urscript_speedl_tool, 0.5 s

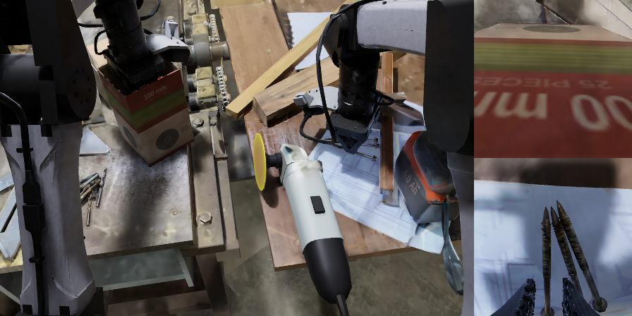R 182 544 479, 11 99 -2, 51 -4 86, 22. L -197 464 541, 0 100 -3, 63 -2 -77, 22. Camera 567, -4 77 64, 100 6 0

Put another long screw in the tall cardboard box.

speedl(in_tool([-0.001, 0.000, 0.001, -0.01, 0.00, 0.00]), a=5) # right
rq_move(198) # right
speedl(in_tool([0.000, 0.001, 0.001, 0.00, 0.00, 0.00]), a=5) # left
rq_move(195) # left
